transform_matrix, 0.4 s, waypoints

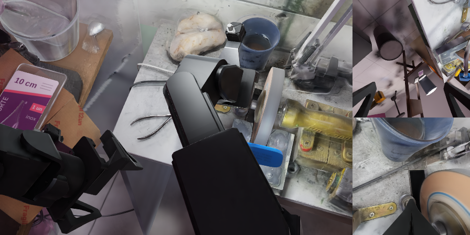R 687 -94 55, 44 -36 -82, -12 -93 34, 0. L 422 48 118, 24 -52 -82, 76 -43 49, 99. Camera 275 -99 723, 43 14 -89, 31 -95 0
right matrix: 0.890 -0.117 0.441 0.687 0.056 -0.931 -0.360 -0.094 0.453 0.345 -0.822 0.055; gripper: 0.000
left matrix: 0.610 0.756 0.238 0.422 0.738 -0.434 -0.516 0.048 -0.287 0.490 -0.823 0.118; gripper: 0.099

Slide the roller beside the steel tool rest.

right matrix: 0.892 -0.115 0.438 0.684 0.060 -0.929 -0.366 -0.094 0.449 0.353 -0.821 0.048
left matrix: 0.641 0.731 0.234 0.427 0.719 -0.465 -0.517 0.047 -0.269 0.499 -0.823 0.109
